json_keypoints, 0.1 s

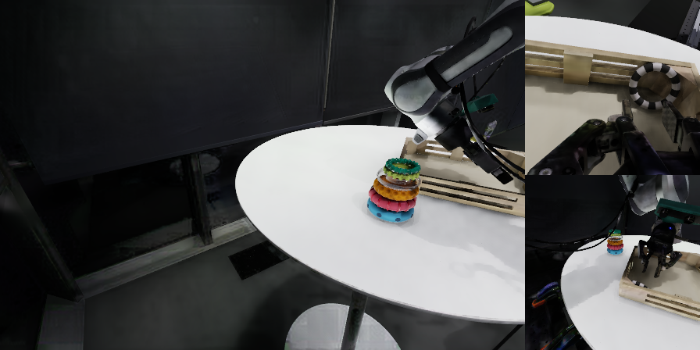R 454 -182 57, -79 -25 -56, -42 89 20, 35. Camera 284 561 360, 77 -43 -47, -51 -86 -4
{"arm": {"points": [548.8, -152.3, 124.0, 465.5, -206.4, 51.2, 442.5, -157.8, 62.2]}}

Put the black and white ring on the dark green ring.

{"arm": {"points": [546.1, -158.9, 117.5, 460.2, -212.7, 47.8, 437.0, -164.8, 61.0]}}
